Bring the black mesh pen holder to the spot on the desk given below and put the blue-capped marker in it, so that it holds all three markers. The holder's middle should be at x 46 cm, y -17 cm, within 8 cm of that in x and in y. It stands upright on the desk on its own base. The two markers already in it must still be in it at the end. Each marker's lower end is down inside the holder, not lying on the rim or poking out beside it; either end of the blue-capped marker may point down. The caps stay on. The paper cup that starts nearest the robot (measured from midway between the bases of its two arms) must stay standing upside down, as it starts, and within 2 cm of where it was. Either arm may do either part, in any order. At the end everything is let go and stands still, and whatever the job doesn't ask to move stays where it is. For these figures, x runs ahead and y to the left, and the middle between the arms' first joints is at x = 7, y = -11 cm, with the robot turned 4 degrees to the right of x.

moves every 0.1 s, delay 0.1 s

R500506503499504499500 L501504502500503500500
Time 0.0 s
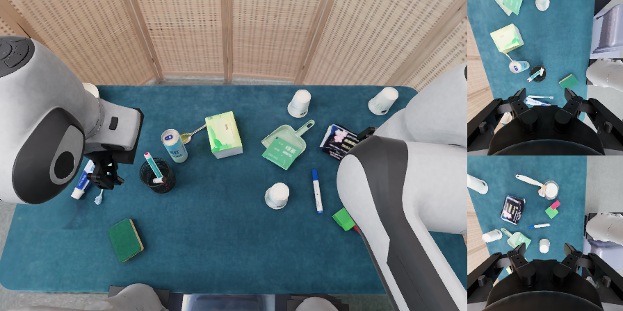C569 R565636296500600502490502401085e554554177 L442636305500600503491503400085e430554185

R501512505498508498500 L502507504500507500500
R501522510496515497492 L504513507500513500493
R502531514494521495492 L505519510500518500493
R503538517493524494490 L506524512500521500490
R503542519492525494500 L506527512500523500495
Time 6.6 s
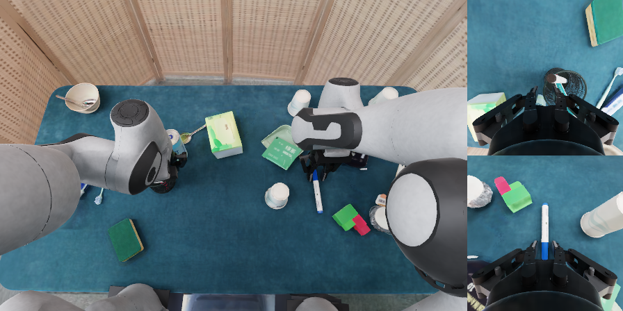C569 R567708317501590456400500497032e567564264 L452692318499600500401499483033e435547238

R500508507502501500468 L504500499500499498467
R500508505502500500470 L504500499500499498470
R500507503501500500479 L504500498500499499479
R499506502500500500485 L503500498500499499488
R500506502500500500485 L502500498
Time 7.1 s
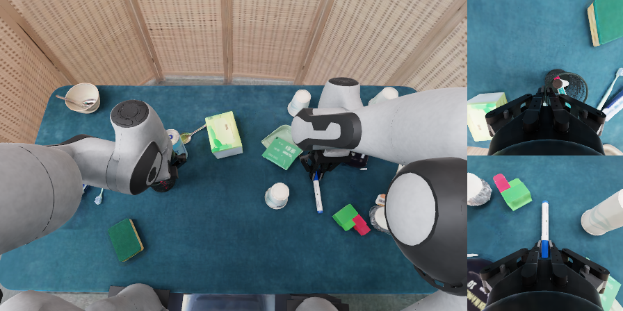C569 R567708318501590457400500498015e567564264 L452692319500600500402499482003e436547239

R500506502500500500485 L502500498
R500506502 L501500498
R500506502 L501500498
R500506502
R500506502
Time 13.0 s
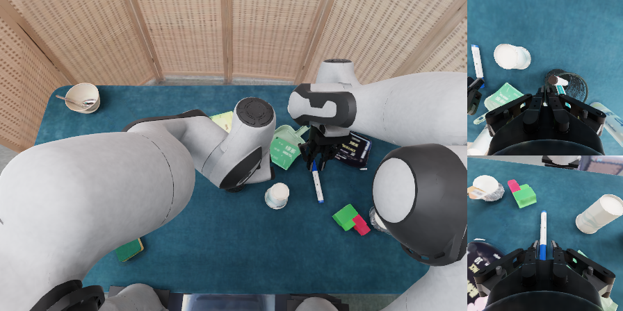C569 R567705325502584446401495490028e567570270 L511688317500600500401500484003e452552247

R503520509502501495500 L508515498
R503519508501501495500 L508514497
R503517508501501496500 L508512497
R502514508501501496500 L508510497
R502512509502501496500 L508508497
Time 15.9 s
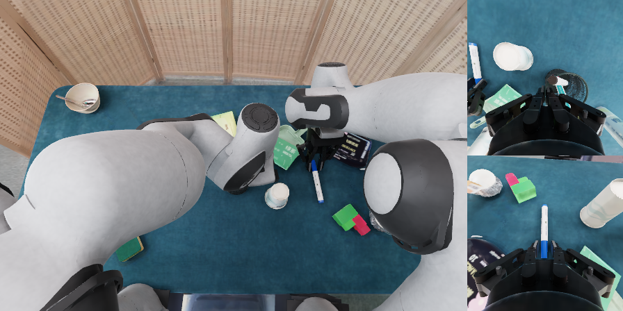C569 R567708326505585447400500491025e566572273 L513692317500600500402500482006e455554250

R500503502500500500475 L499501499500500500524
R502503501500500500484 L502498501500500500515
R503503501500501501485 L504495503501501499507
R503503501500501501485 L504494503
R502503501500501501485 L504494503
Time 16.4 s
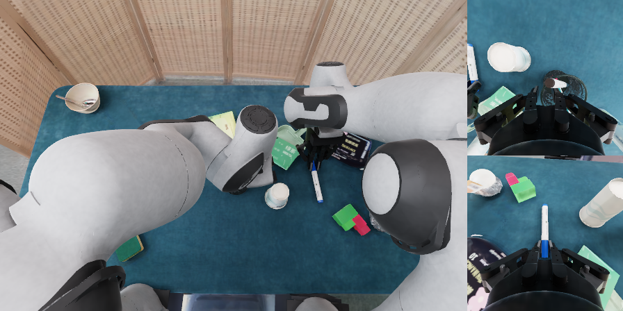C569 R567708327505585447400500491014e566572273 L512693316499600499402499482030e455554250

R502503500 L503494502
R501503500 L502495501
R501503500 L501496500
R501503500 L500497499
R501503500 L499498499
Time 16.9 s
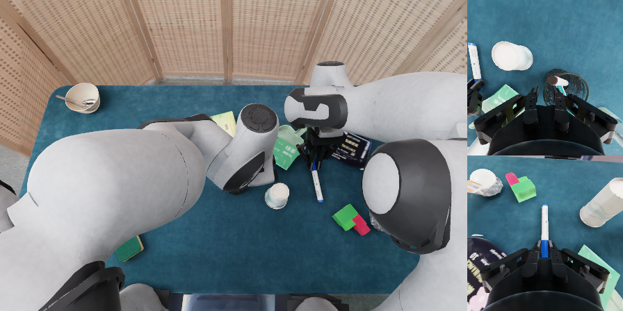C569 R567708327505585447400500491014e566572273 L513692317500600500402500482030e455553250

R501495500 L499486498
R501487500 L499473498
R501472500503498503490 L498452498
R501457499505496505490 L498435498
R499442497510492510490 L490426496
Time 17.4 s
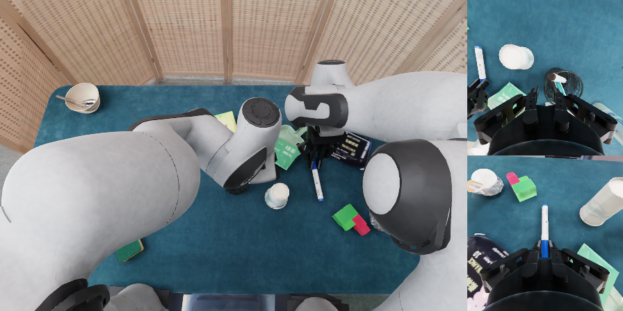C569 R567706329505586449400500490014e566570270 L513683317499600500401499483030e451551244

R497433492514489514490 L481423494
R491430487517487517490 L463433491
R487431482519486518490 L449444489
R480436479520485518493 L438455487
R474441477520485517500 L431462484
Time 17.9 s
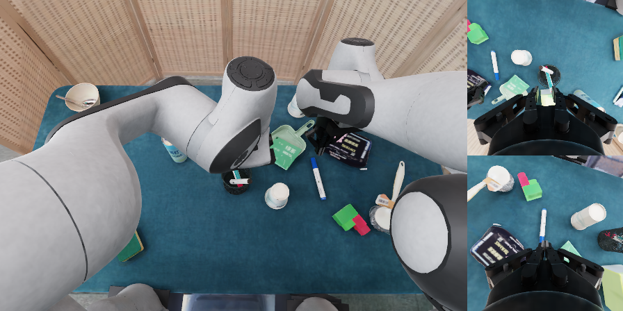C569 R565684333496594467404487475001e565558256 L502657317499600501401499483030e440546229

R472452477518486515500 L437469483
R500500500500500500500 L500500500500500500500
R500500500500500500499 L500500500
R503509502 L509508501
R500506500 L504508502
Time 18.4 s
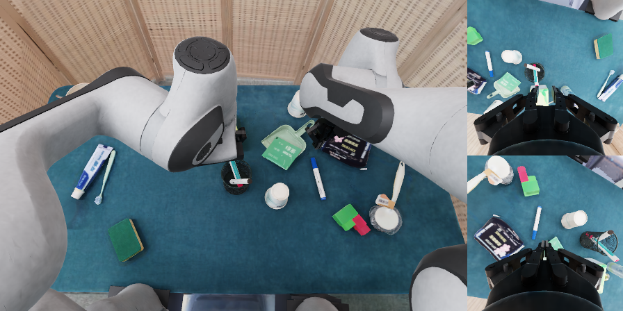C569 R561676332491597476407483468001e562552245 L491650315499600501401499484030e433545219

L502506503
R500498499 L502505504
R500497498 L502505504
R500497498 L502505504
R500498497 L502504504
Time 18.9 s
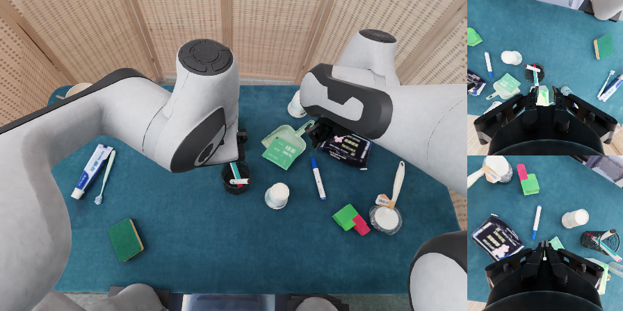C569 R561677333491597476407483468001e563553246 L491650315498600501401498484030e433545220

R500498497 L502503504
R500498497 L502501504
R500498497 L502500503
R500498497 L502499501
R500498497
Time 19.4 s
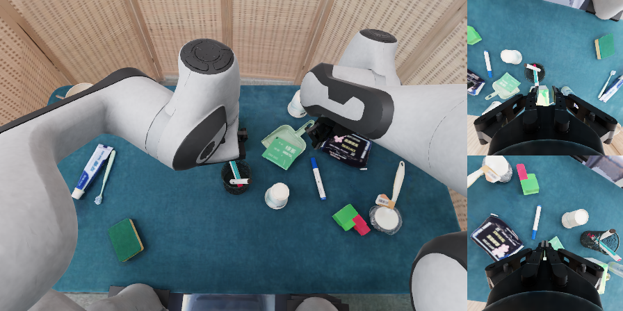C569 R561677333490597476407483468001e563553246 L492651317498600501401499483030e434545221

R500498497
R500498497
R500499497
R500499497
R500500497
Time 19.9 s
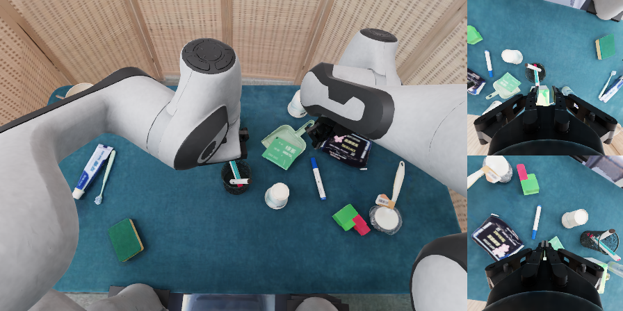C569 R561676332491597476407483468001e563552246 L492651316499600501401499483030e434545221

R500500498
hold
hold
hold
hold
R504507496497502497514 L488494497
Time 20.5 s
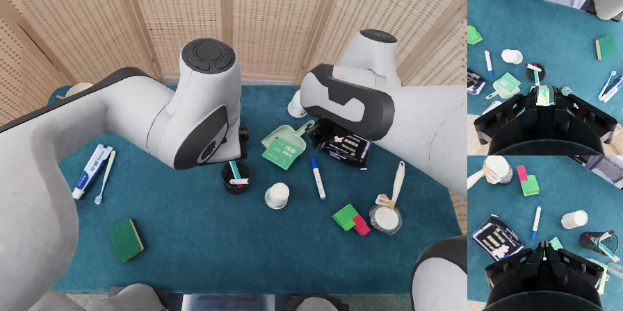C569 R561676332491596475407483467002e563552246 L492651317499600501402499483030e433545220

R507515492494504495509 L478488495
R511523488491506492524 L466481491
R514530488489508489516 L457475487
R513533490489509489514 L453474485
R512535492489509488509 L451474483
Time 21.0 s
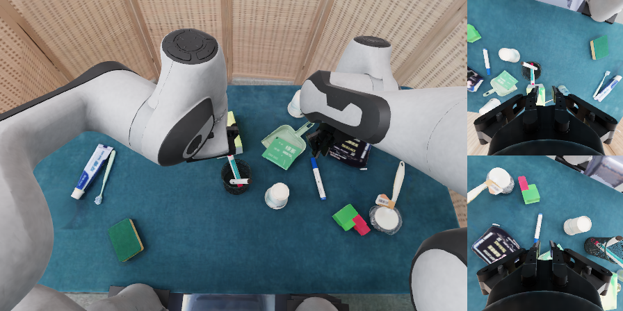C569 R564682326497594467405487472027e563554248 L484645316499600500402499481030e430546216

R511535493488509488500 L450475482
R511533496488509488500 L452477482
R509534500490509489500 L452477482
R507535504492508490500 L453477482
R506534506493507491500 L455478482
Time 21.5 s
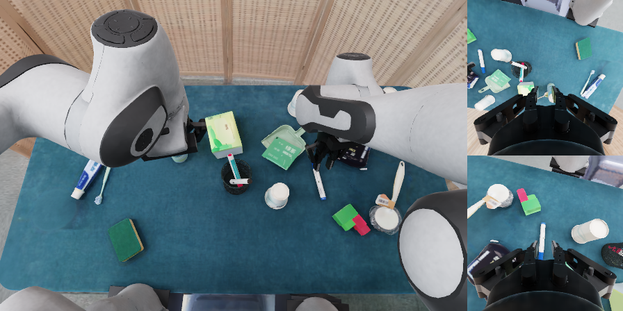C569 R568692320503589455402494482031e565558256 L468636313499600500402499481030e423548205

R504527508495505493500 L467485485
R502526509496504494500 L471488486
R501524510498503495500 L475490487
R501524510499502496500 L476491488
R501523511500502496500 L477492489
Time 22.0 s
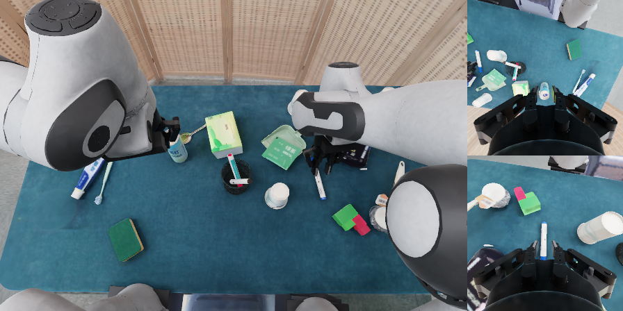C569 R569699319505587450401497484031e566562262 L458630311499600501402499481030e419550198

R501522511500502496500 L479493490
R501521512501502496500 L484496491
R501520512501502496500 L489498491
R501519512501502497500 L492500492
R501519512501502497500 L493501492
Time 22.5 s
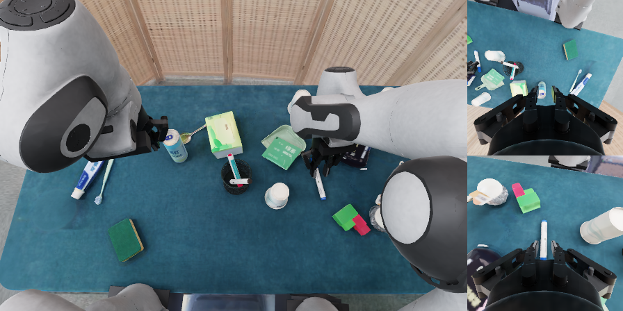C569 R569703319505586449401497484031e566565265 L455628310499600501402500481030e418551196

R501520512502502497500 L493501493
R501519512502502496500 L493501493
R501517511501502496500 L494500494
R501514511501502496500 L496499495
R501512511501502496469 L498499497
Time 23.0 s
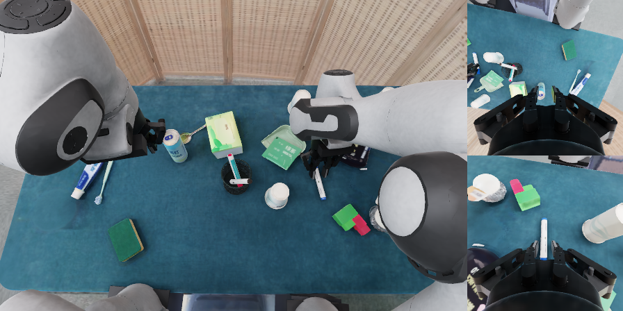C569 R569706319505586449401497484031e567566266 L453629309499600500402499483030e418551195

R501511512502502496469
R501510511502502497472
R500510509501501497481
R500509507501501498485
R500509506501501499485
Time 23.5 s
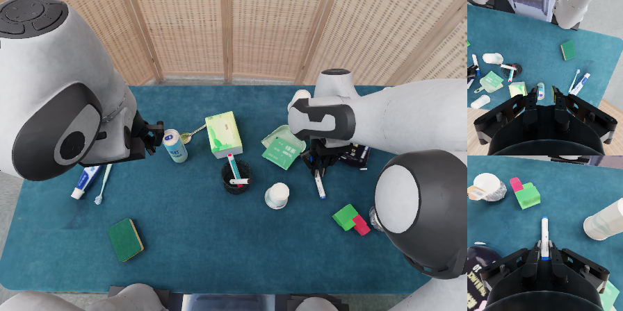C569 R569706321507586450401500486014e566567267 L453628308499600501401499483030e418552193

R500509504500501500485
R501509503
R501509503
R501509502
R500509502
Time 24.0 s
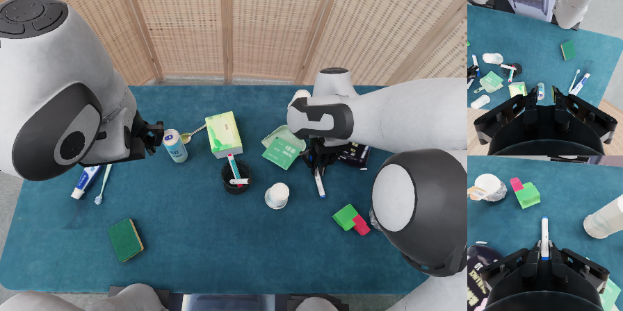C569 R569706321508586450401501486014e566567268 L453629308498600501401499483030e418552193

R500509502
R500509502
R500509502
R500509502
R500509502
R500509502
R500509502
R500509502 L501499501
R500509502 L501499501
R500509502 L501499501
R500509502 L501499501
R500509502 L501499501
R500509502
R500509502
R500509502
R500509502
R500509505501500501514
R499509507501500501509
R499509509501500501509
R499507506
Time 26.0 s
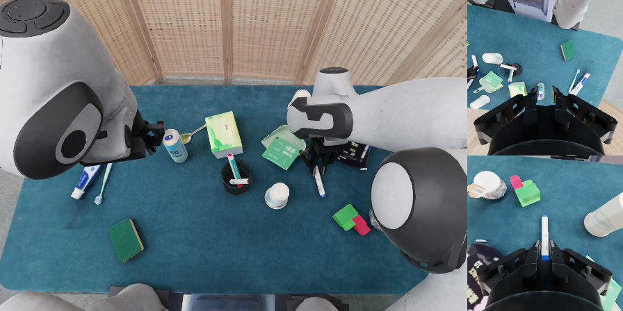C569 R569708323507587451401500486023e566568269 L453629308498600501401499483030e419552194

R500500500
hold
R500499500
R500498499
R500497499
R500496499
R500495498
R500494498
R500493497
R500493497
R500492497
R500491496
R500491496
R500491496500500500476
R500491496500500500476
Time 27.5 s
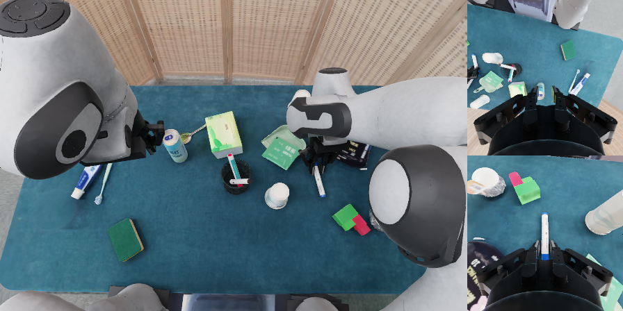C569 R569708323507586450401500486021e566569270 L453629308498600501401499483030e419552194

R500491496500500500479
R501491496500500500484
R501491496500500500485
R500491496500500500485
R499493495
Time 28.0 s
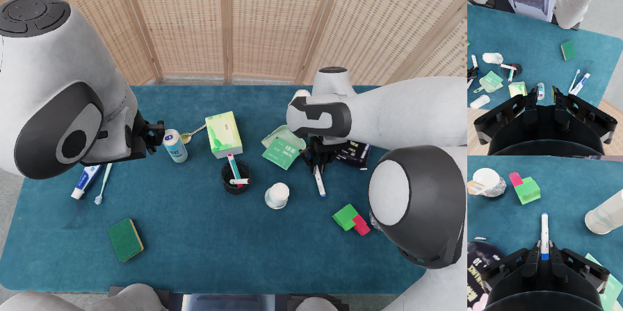C569 R569707324508587451401501486015e566568269 L453629308498600501401499483030e419552194

R499495494
R499497494
R499499496
R499500498
hold
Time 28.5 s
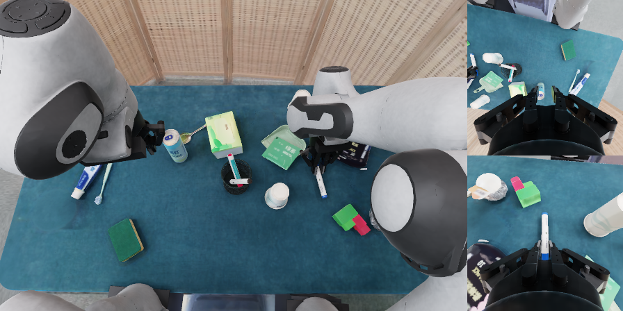C569 R569706322508587451401501486015e565567268 L453629308498600501401499483030e419552194

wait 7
R499496501
R499491501
R499482501501498504490
R499474502503495506490
R500466501505490512490
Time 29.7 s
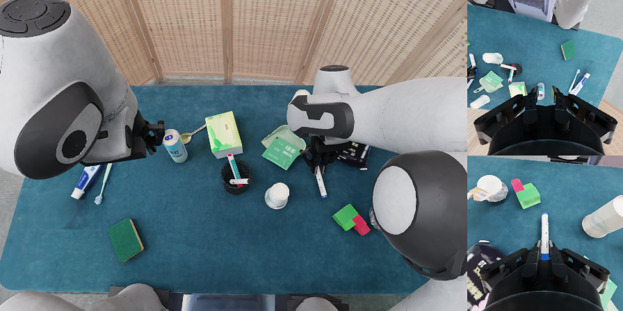C569 R569703323507587451401499485015e566565265 L453629308498600501401499483030e419552194

R500460499507486516490
R500458496508483518490
R499457494509482519490
R495458494509482519490
R492460494509482519490
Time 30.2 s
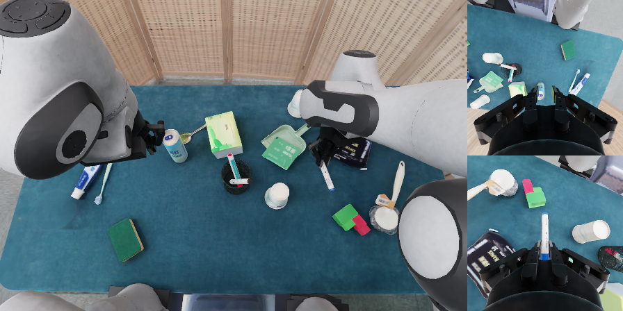C569 R568688324496591460408481466015e566558255 L453629308498600501401499483030e419552194

R487462493509481519490
R484464493510481520490
R480466493510481520490
R477468493510481519490
R473472493510481519490
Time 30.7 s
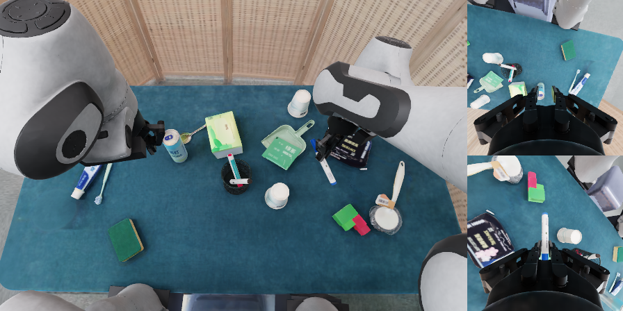C569 R562674324481593468425465444015e564552243 L453629308498600501401499483030e419552194

R470475494510481519490
R468479494509481519490
R467482494509481519490
R466484495510481519490
R465486495510482519490
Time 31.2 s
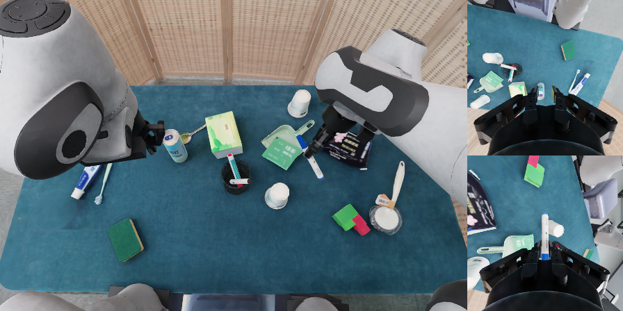C569 R548665323464589472453457423015e561549237 L453629308498600501401499483030e419552194

R464487495510482519490
R464487495510482520490
R464487495510481520490
R464487496510481519490
R463488496510482519490
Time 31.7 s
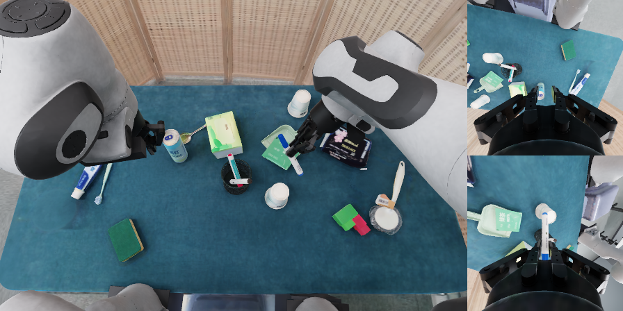C569 R535661322450582472480458412015e559549235 L453629308498600501401499483030e419552194

R461488497510482519490
R460490498510482520490
R460491499510482520490
R461496501510482520490
R463500502509483519490
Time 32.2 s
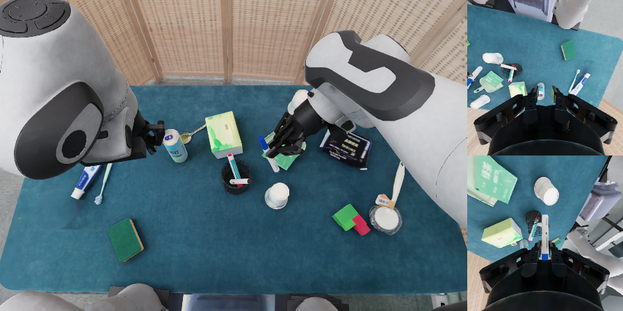C569 R521656319438572469509468406015e559549236 L453629308498600501401499483030e419552194

R472503505507486515490
R476506506506488513490
R479506507505489513490
R480506507504490512490
R482506507504491511490
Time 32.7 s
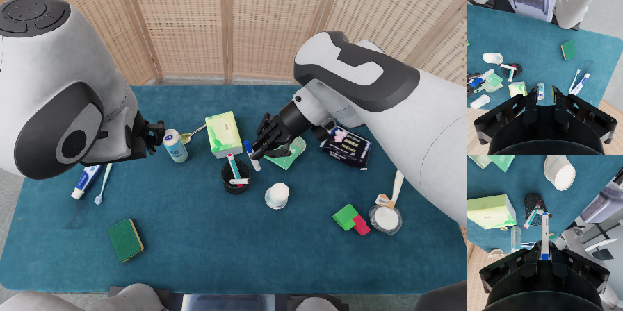C569 R511657318433565464529479407015e559550240 L453629308499600501401499483030e419552194

R486506508503494509490
R488506508503494509490
R488506507503493509490
R488506507504492510490
R487507507504491511490
